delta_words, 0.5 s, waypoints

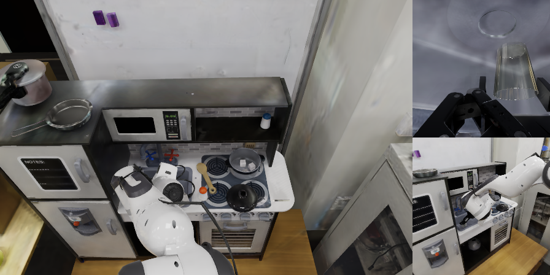R -231 963 652, -38 71 60, -84 1 -54, 61. Camera 940, -1 73 68, 100 1 0

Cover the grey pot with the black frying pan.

R right 19 up 118 near 27 tipaway 0 open 1
